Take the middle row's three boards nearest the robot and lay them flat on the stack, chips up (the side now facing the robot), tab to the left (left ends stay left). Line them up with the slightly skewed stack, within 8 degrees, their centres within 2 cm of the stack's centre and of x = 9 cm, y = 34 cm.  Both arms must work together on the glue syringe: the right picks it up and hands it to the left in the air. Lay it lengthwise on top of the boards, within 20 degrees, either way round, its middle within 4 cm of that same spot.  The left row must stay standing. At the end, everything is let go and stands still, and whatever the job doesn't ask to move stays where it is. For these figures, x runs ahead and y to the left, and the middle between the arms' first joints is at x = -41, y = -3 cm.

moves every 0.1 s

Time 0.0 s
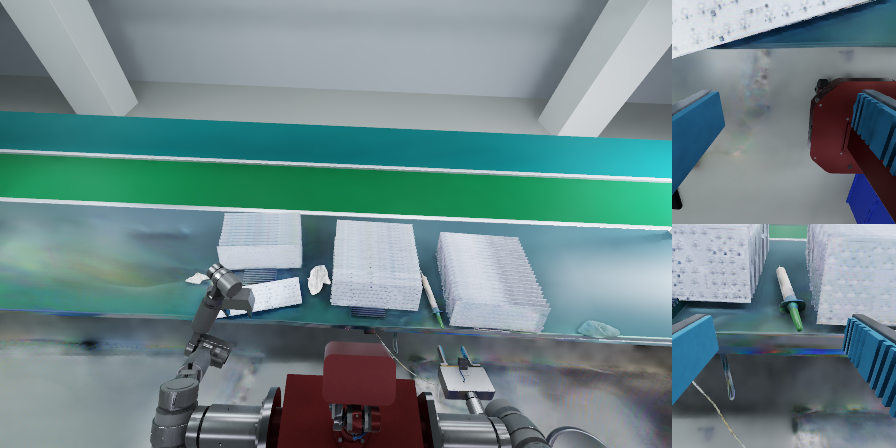C550 R619770331502538593600498498075e610731196 L425766357500600502600500497074e408736317

R500500502500501502500e501502502
R501499509500503507500e502509507 L502501499
R501501515500505513500e504517513 L502501499
R500502521499507519500e506523520
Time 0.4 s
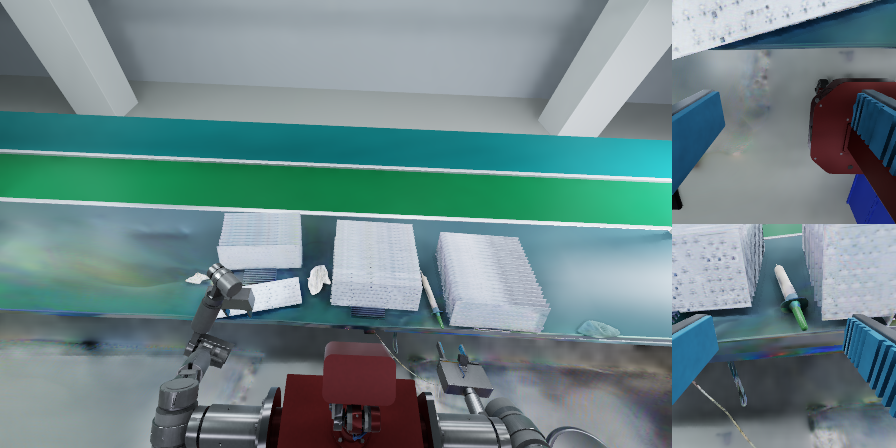C550 R619771334502539592599513492075e612736200 L425765357499600503600501497074e408736317

R497502527498508524500e508529527
R491503532497509528500e510532534
R485502535496508531500e511533541
R478499535495506532500e511531546
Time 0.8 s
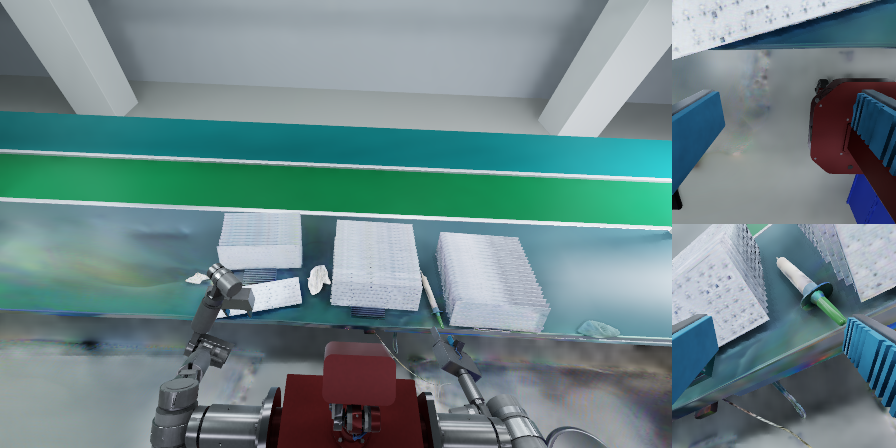C550 R616774346497543590585549480075e615748212 L425765357499600503600501497074e408736317

R472495534493505532500e511529551
R467492532491503531500e512525555
R464489528489501529500e513520558
R464486523488500526500e512515558
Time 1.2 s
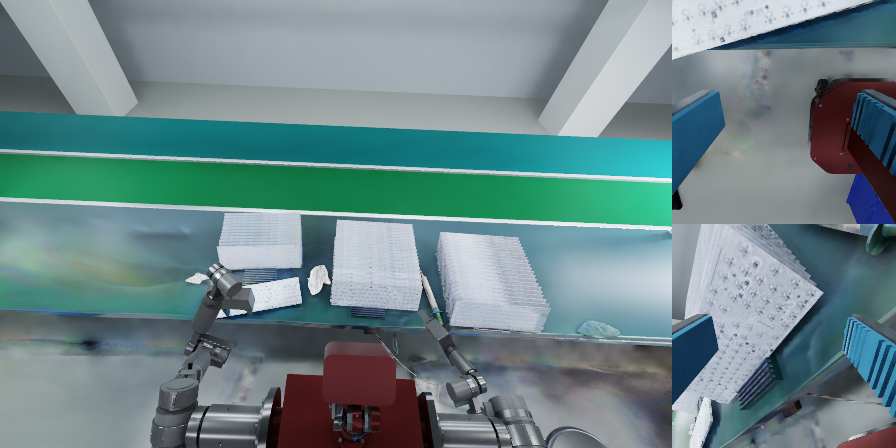C550 R600772360477551583547580463075e622759238 L425765357500600503600501497074e408736317

R465484517488499522500e511509556
R468483512487498518500e511504553
R474483507488498514500e510500549
R480484503490498510500e508497541
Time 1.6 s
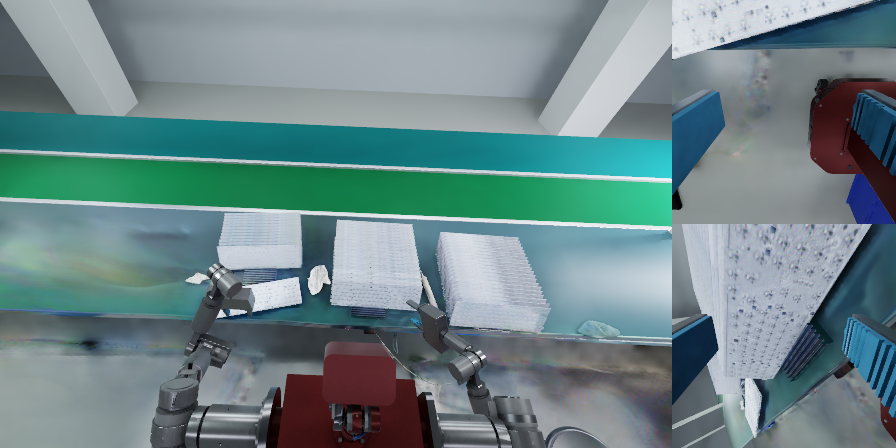C550 R588766364462557573527582450075e626761258 L425765357500600503600501497074e408736317

R485487501492499507500e506496533
R490490501494499504500e505496525
R495493501497499502500e503497516
R498494501e501499507
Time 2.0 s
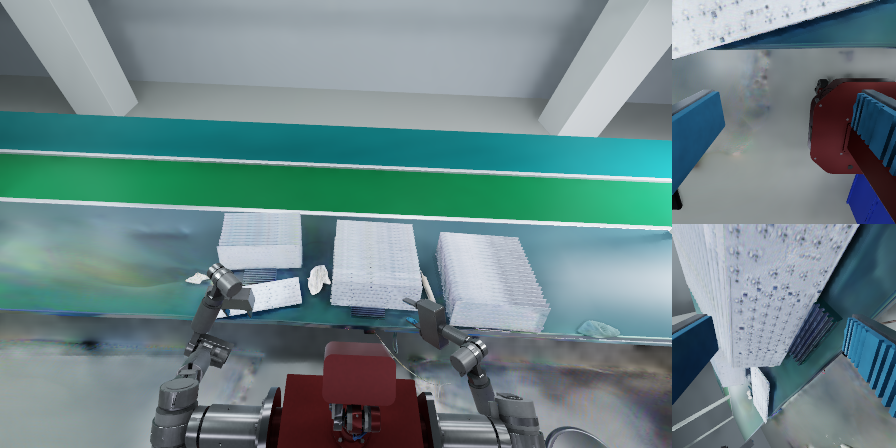C550 R584763364457561566522579442075e629760268 L425765357500600503600501497074e408736317

R499497501
R500497501
R500497501
R500497501
R500497501
hold
R497501503499500501500e500499506
R488505508494500503500e498497517
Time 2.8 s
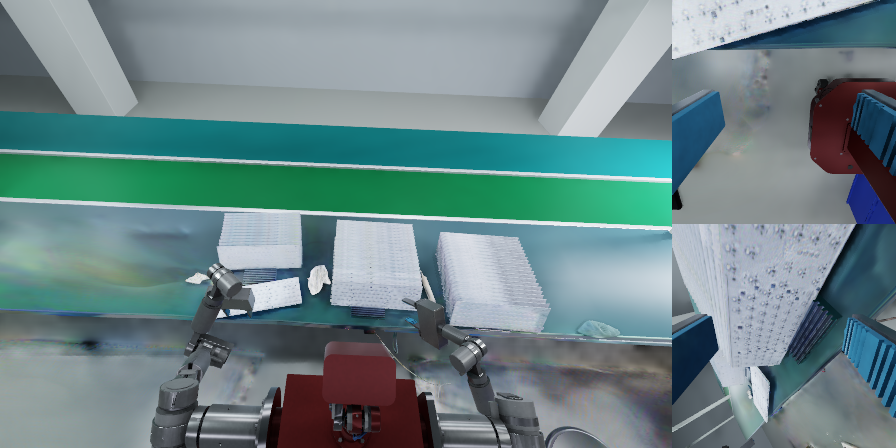C550 R582764365456562564521577440075e628759271 L425765357500600503600501497074e408736317

R478508515489500506500e495494532
R471509521486501507500e492490542
R467507524483502507500e491484550
R468503525481503506500e490477555
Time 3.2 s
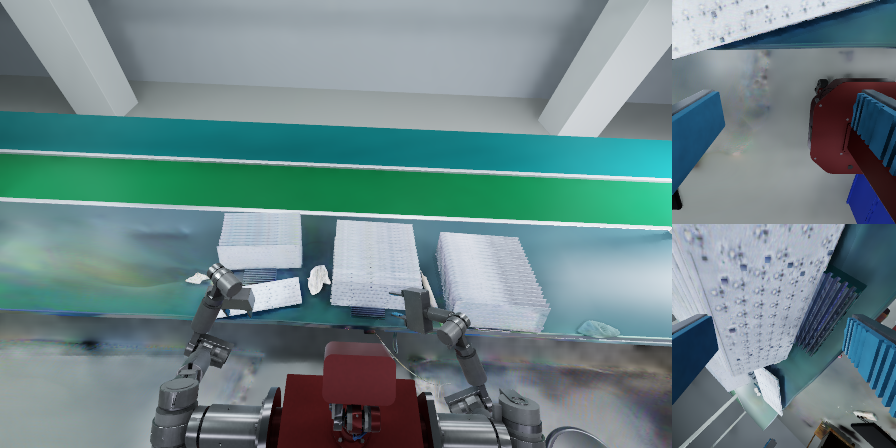C550 R570769374450571550511562422075e626753289 L425765357500600503600501497074e408736317

R472497524481504505500e490471555
R477492522481506503500e490466551
R483489520482507501500e490464546
R489487517486507501500e491467536
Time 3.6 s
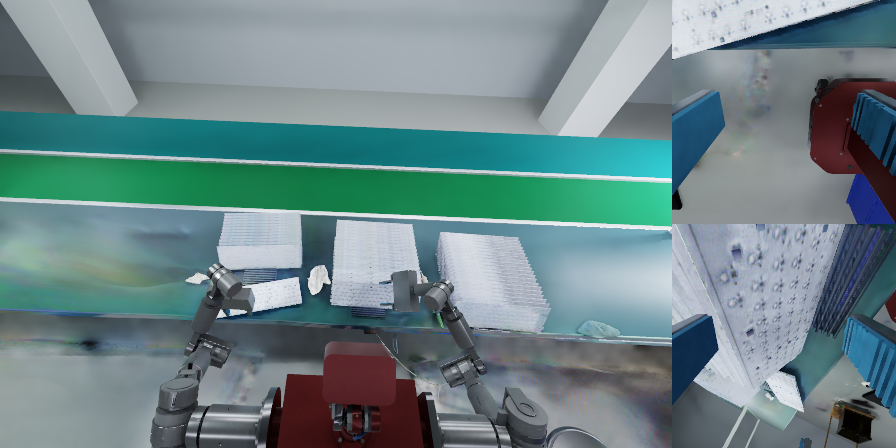C550 R562766383451580533500538408075e622741309 L425765357500600503600501497074e408736317

R494487513490506500500e494474525
R497491507494504500500e496483515
R498495503e499494505
hold
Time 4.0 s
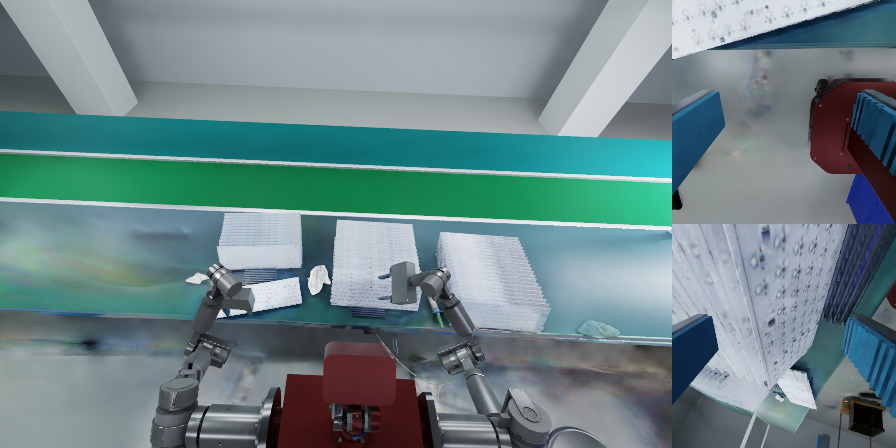C550 R561763386452582530495531405075e621734315 L425765357500600503600501497074e408736317

hold
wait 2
R499506499
R498512499
R498514499
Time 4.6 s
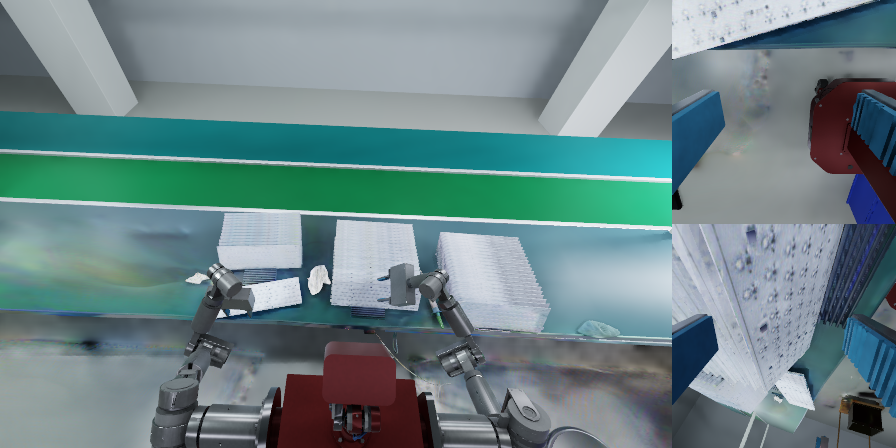C550 R560766385451582529495531405075e621735314 L425765357500600503600501497074e408736317

R499510499
R500509500
R500510500
R500506496
